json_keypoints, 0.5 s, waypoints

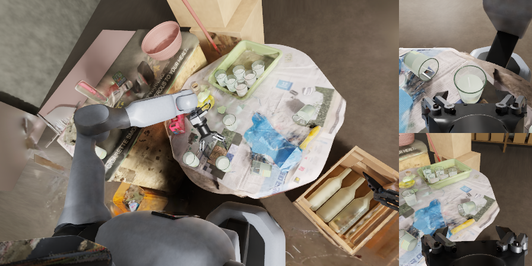R 299 -458 307, 76 29 -58, 35 -94 0, 90. L 364 36 96, -59 -34 -74, -50 87 0, 89. Camera 151 -217 868, 36 40 -84, 17 -91 -37
{"right": {"points": [207.8, -492.9, 376.8, 279.9, -407.0, 307.3, 318.4, -509.9, 306.9]}, "left": {"points": [434.6, 76.4, 184.4, 337.0, 83.1, 96.1, 391.7, -11.5, 96.1]}}

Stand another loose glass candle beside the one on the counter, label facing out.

{"left": {"points": [571.5, 33.3, 235.8, 519.8, 71.1, 120.5, 556.2, -32.3, 122.4]}}
